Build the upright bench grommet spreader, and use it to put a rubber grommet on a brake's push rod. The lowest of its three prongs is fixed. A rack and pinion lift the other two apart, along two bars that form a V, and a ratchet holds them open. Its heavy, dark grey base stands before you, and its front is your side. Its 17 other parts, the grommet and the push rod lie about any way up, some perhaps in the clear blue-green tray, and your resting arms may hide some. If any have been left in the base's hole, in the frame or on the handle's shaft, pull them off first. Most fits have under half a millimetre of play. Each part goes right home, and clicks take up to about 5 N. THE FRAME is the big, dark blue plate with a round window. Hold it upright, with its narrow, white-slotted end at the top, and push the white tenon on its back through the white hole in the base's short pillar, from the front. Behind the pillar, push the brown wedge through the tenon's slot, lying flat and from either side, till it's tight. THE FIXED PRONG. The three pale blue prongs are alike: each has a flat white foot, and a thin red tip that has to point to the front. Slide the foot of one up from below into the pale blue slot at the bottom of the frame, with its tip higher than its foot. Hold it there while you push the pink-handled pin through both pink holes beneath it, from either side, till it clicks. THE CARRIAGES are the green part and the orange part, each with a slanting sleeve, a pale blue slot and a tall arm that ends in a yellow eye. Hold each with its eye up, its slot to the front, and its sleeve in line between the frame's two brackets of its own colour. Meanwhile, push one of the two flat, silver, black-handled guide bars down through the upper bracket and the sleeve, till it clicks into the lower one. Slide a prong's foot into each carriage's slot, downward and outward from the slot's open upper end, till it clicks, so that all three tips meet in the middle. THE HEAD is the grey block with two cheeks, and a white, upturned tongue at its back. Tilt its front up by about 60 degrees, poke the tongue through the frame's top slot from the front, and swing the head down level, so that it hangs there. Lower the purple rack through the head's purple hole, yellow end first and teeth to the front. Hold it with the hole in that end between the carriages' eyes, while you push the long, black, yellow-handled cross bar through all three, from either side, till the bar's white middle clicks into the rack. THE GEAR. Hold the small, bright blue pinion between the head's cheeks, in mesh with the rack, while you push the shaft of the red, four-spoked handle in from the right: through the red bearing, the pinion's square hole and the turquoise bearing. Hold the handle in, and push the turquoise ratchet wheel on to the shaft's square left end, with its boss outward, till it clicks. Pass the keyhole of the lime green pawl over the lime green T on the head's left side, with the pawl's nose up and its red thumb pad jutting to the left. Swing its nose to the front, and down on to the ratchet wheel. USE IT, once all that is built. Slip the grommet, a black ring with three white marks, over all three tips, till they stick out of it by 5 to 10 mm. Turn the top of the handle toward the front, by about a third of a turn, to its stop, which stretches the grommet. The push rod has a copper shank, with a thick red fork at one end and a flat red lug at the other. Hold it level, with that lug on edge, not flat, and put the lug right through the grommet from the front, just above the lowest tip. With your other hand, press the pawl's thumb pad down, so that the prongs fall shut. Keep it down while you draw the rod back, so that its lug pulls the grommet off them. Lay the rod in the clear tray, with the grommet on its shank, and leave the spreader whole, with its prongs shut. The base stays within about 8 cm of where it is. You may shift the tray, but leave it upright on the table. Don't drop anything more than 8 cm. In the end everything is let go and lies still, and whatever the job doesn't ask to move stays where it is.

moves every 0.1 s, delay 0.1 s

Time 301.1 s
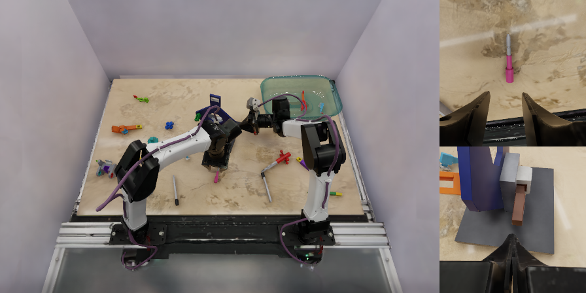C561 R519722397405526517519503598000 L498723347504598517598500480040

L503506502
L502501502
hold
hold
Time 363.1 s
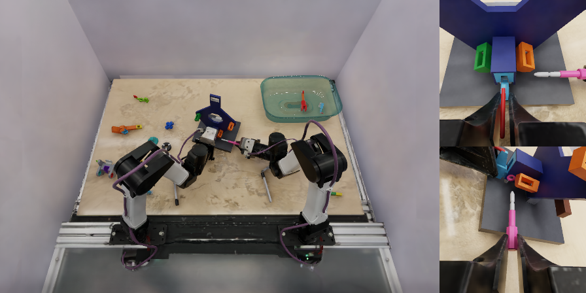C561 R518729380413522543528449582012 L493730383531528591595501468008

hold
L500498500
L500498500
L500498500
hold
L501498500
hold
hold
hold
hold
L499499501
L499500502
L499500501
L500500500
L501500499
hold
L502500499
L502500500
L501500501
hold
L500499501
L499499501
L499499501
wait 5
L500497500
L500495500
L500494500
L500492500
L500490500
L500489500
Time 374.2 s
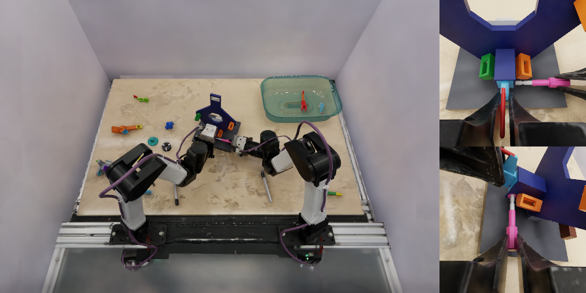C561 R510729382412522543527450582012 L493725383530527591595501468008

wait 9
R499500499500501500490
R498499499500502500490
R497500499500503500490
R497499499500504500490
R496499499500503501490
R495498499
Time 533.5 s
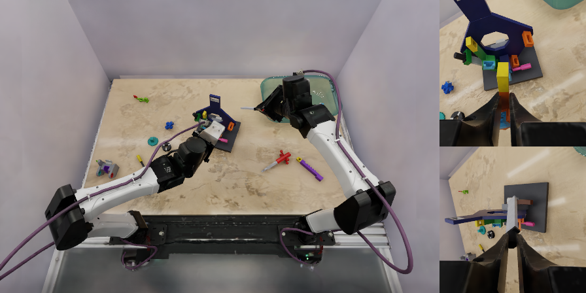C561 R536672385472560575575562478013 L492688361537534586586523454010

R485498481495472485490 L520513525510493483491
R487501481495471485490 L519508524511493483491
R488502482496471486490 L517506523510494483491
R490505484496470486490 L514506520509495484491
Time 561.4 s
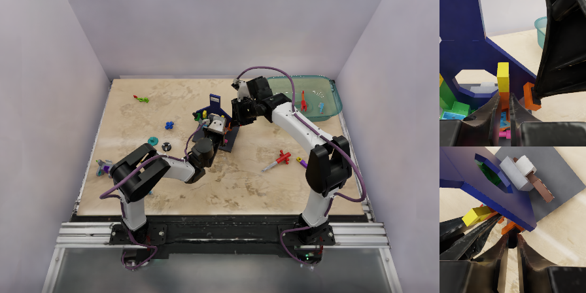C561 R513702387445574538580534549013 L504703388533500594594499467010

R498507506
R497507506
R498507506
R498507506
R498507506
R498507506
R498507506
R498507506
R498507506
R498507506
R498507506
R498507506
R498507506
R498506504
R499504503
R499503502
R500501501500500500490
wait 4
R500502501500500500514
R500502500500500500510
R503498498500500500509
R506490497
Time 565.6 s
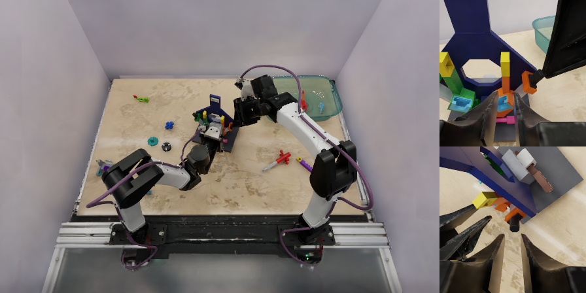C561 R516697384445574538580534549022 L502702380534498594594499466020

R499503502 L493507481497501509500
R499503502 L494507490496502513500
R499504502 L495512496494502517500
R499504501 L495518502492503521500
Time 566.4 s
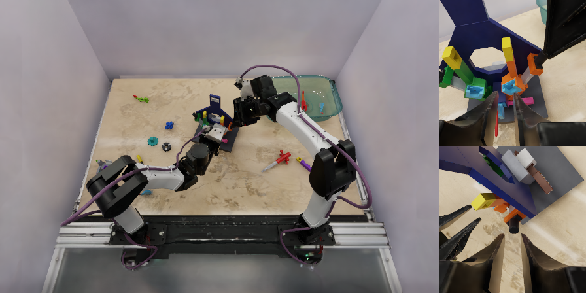C561 R516698384445575538580534549022 L498703378535512593592517464020

L497510505492507517500
L496509504492506515500
L496508503493506513500
L496507502493505512506
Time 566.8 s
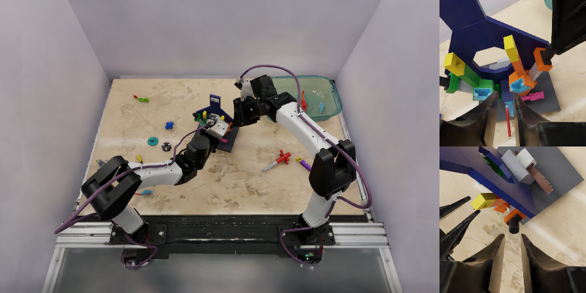C561 R516698384445575538580534549022 L496704380536522591587528459020

L496506501494505511506
L496504501494505510507
L495503501494505510500
L494502501494505510505
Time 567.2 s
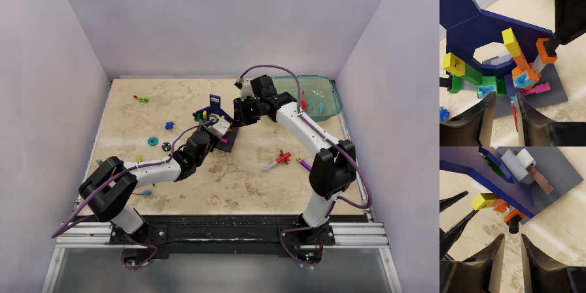C561 R516698384445575538580534549022 L495705381536530588582534455026

L493502501494505510500
L492502500493505510505
L491503499493505510500
L491503499493505509505
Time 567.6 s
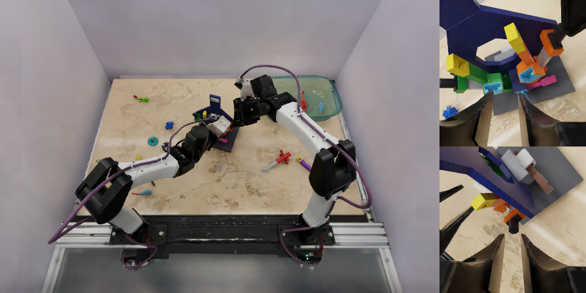C561 R516698384445575538580534549022 L492705381536537585578539450032

L490503498493505509500
L490503497492505510505
L489502496492505510500
L487502495492505510505
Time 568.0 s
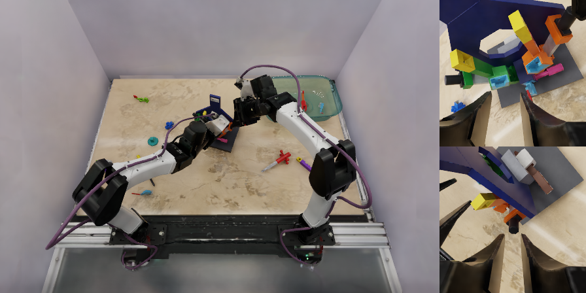C561 R516698384445575538580534549022 L489705381535545582573542446037

L485503493491505510500
L481504491489506512500
L478505489488507513500
L472505484486508515500
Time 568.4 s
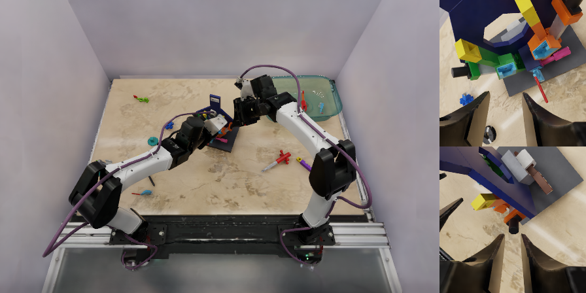C561 R516698384445574538580534549022 L484705380533554578567545441041

L467508479484508517500
L464510472481509518500
L461512468480509518500
L471512472483508514500
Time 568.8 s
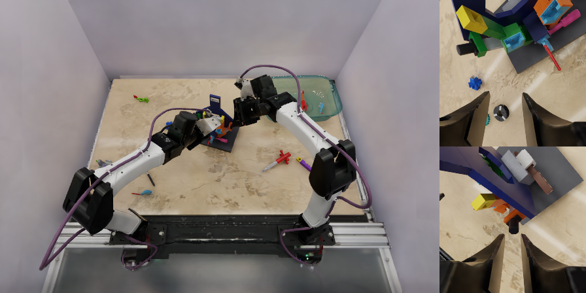C561 R516698384445574538580534549022 L474705377528566569557547432041

L471513469483508513500
L471513467482508513500
L472511470484507512500
L469510467483507512500
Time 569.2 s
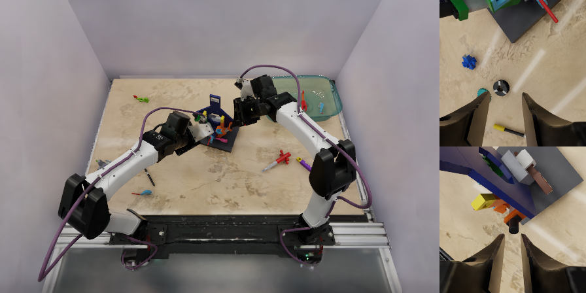C561 R516698384445574538580534549022 L465707369522578558547544423041

L468511464483507512500
L468511462482507511500
L468511459481507511500
L467513456480507511500
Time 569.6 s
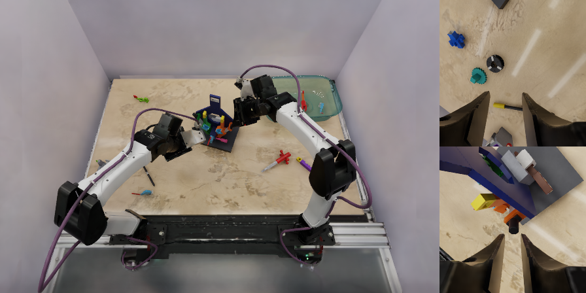C561 R516698384445574538580534549022 L456708362516586548538539416041

L468515454479508511500
L467516451478508511500
L467518447477508511500
L467520444476508511500
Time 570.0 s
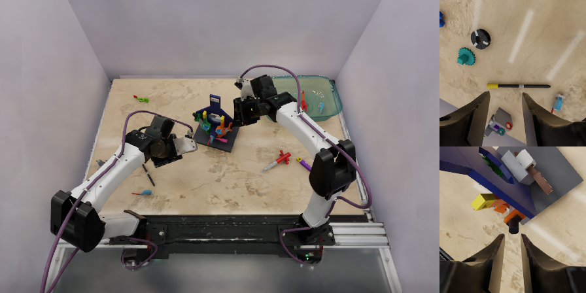C561 R516698384445574538580534549022 L447708353510592537531532410041

L467523441474508511500
L469523442474507511500
L472521445475507509500
L477519451478506508500
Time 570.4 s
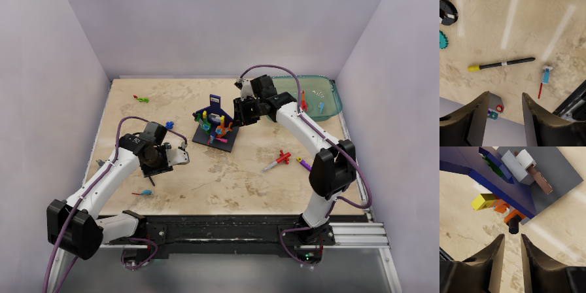C561 R516698384445574538580534549022 L439711342503597523523521405041

L481520458481504506500
L486521464483503504500
L488522469485502503500
L491520473486502503500
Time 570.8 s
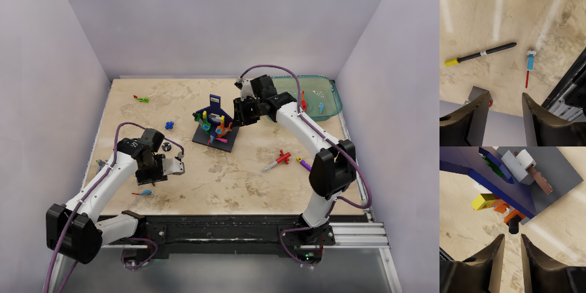C561 R516698384445574538580534549022 L434715335499599513518513403041

L493518475487502502500
L494516477488501502500
L494516478489501501500
L494516478489501501500
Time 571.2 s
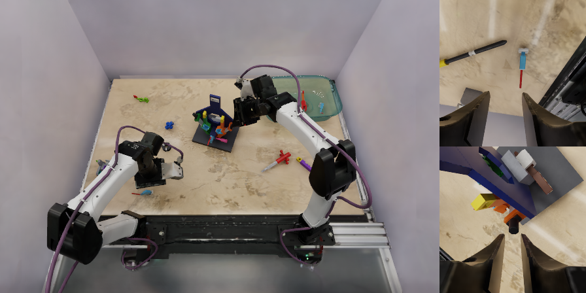C561 R516698384445574538580534549022 L432718332497600509516509402041

L495515479490501501500
L497512482491500501500
L498510484491500500500
L498509485492500500500
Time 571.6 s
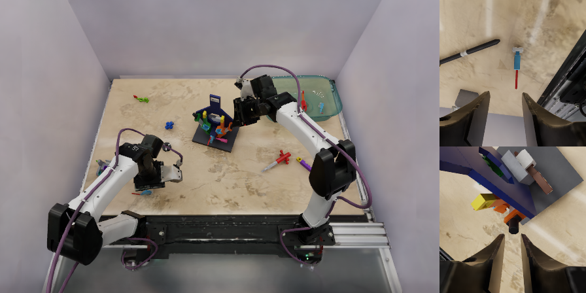C561 R516698384445574538580534549022 L431720330496600507516507401041

L498508485492500500500
L498508485492500500500
L498507486492500500500
L498505488493500501500
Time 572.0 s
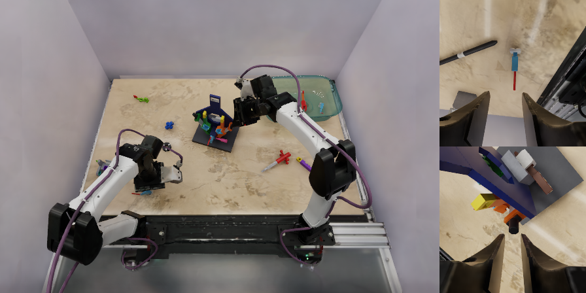C561 R516698384445574538580534549022 L431721329497600505515506401041

L499503492495500501500
L499502494496500501500
L499501496
L500500498
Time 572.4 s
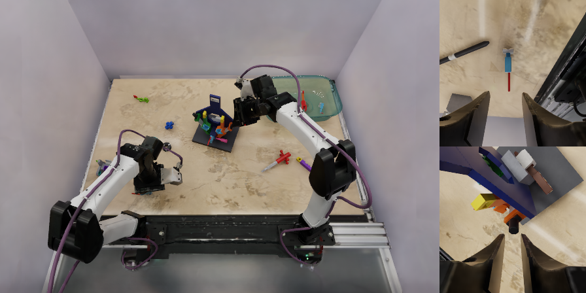C561 R516698384445574538580534549022 L431722328497600501516501401041

hold
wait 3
L500509501
L499517501
L499520501
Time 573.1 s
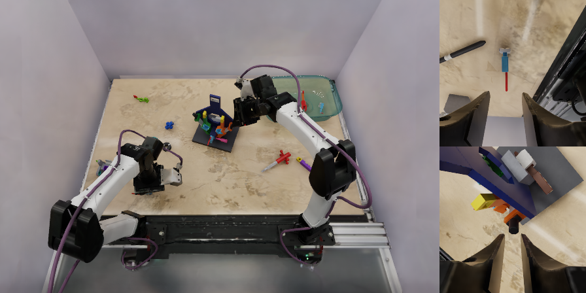C561 R516698384445574538580534549022 L431723326496600498516499401041

L501517505
L503511510504500499500
L503508510505500499500
L502507509504499499500
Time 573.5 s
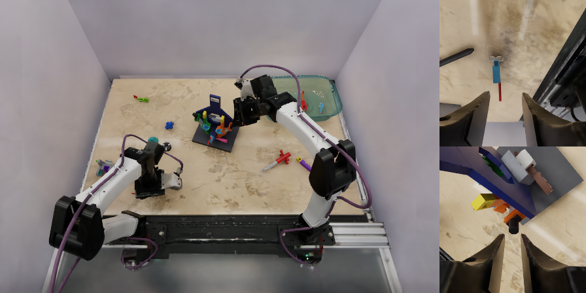C561 R516698384445574538580534549022 L430728325495600496516497401041

L501506507504499499500
L501506507503500499494
L501506506503500499494
L501506506503500499493
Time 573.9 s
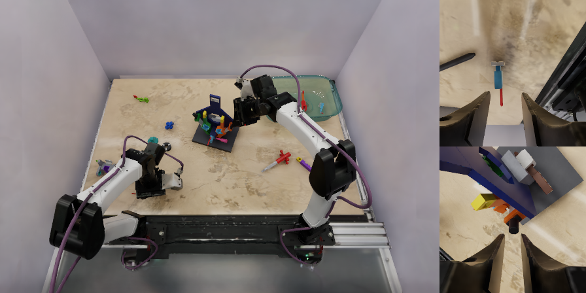C561 R516698384445574538580534549022 L430730325495600497516497401038

L501506506
L501506506503500499495
L501506507
L501506506
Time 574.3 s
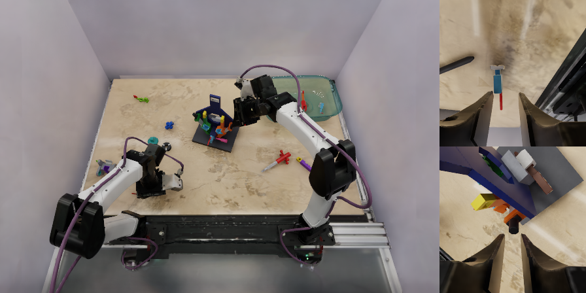C561 R516698384445574538580534549022 L430731325495600497516498401031

L501506507
L501506506
L501506506
L501506506
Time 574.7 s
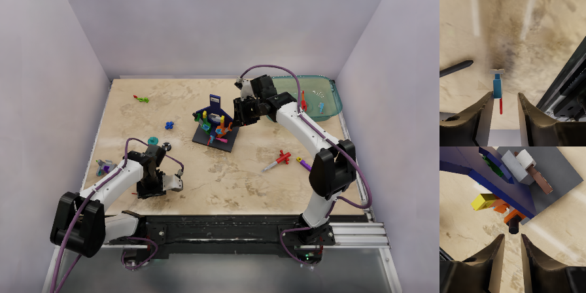C561 R516698384445574538580534549022 L430733325495600497516498401030

L501506507
L501506507
L500506507
L500505506
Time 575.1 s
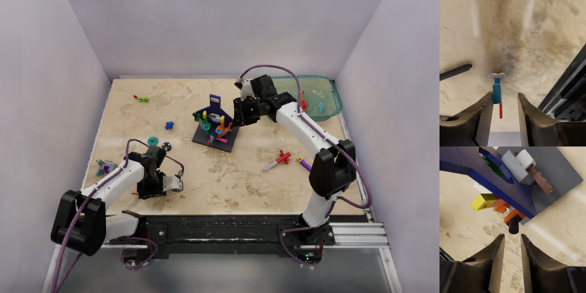C561 R516698384445574538580534549022 L430734325495600497516498401030

L501505506
L501504506
L501503506
L501501506
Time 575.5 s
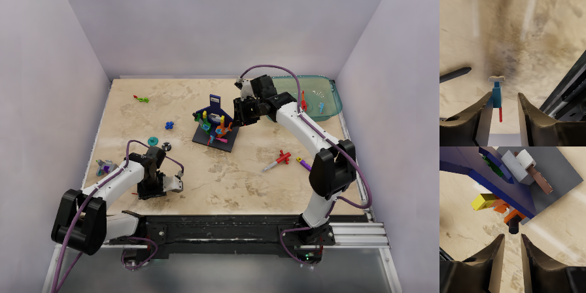C561 R516698384445574538580534549022 L430736325496600497516498401030

L501501506
L501501506
L501501505
L500500503
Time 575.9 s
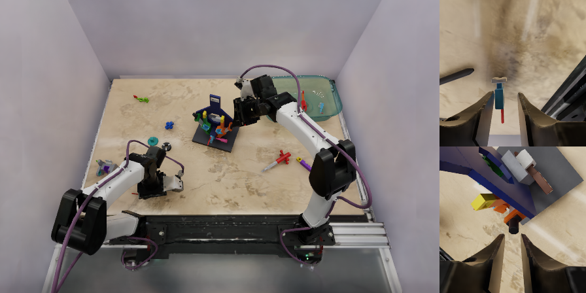C561 R516698384445574538580534549022 L430736326496600498516499401030

L500500502
hold
hold
hold
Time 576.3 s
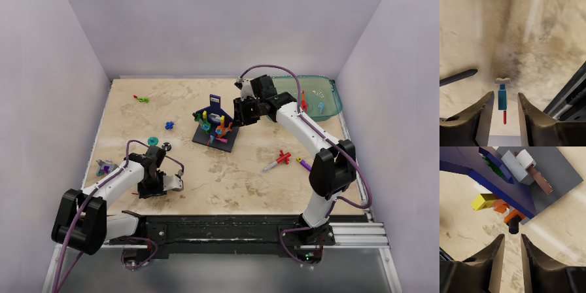C561 R516698384445574538580534549022 L430736327496600499515500401030

hold
L500500499500499500470
L500500499500499500470
L500500499500499500481
L500500499500500500493
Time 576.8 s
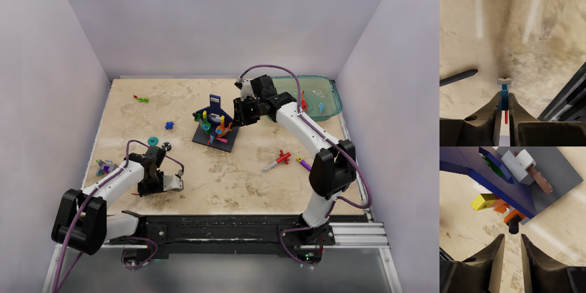C561 R516698384445574538580534549022 L430736327496600499515500401008

L500500500500500500493
L500500500500500500493
L500494499
L500489499
L500484500
L501478501
L501480504
L501484504
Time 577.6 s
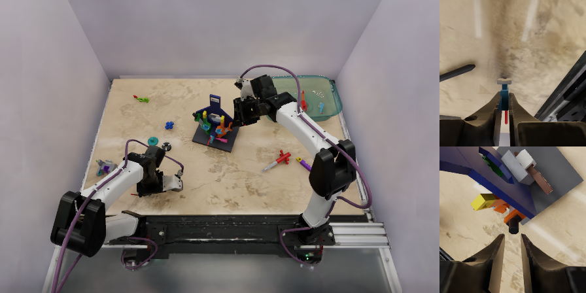C561 R516698384445574538580534549022 L430734326496600499515500401008

L501490502
L501491502
L501492504
L502492504
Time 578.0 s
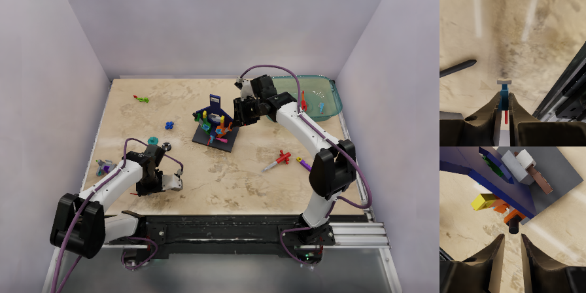C561 R516698384445574538580534549022 L430732326496600498515499401008

L502492505
L501494504
L501497502
L500500500
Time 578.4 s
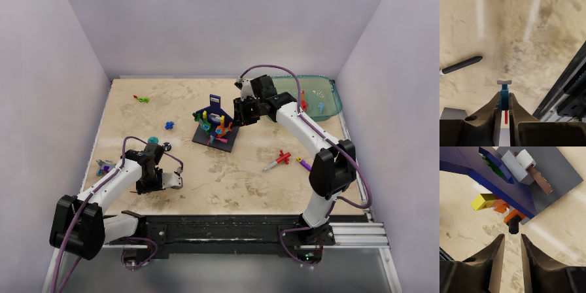C561 R516698384445574538580534549022 L430730327497600500515501401008

hold
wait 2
L502490501500499499493
L504479502501498498493
L512476508504493494493
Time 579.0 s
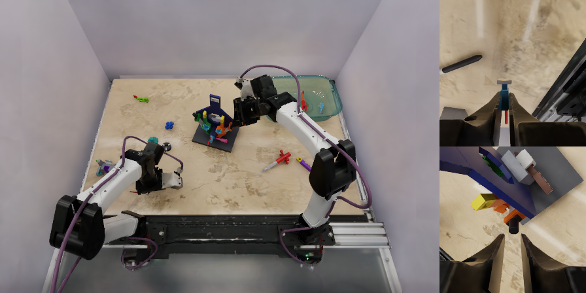C561 R516698384445574538580534549022 L431729327497600500515501401008

L520480511507487490493
L527489511507483486493
L531495513506481484493
L536496517507481481493
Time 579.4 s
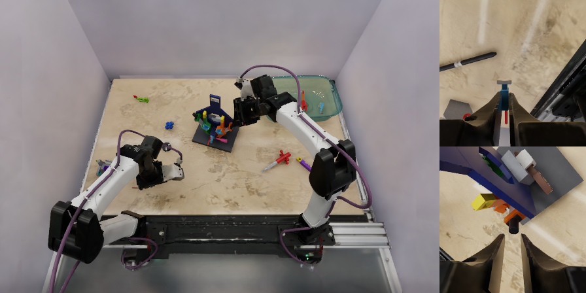C561 R516698384445574538580534549022 L435723330504600506526504404008

L540495524509481479493
L542494528510481478493
L544493530510481477493
L545491531509481476493
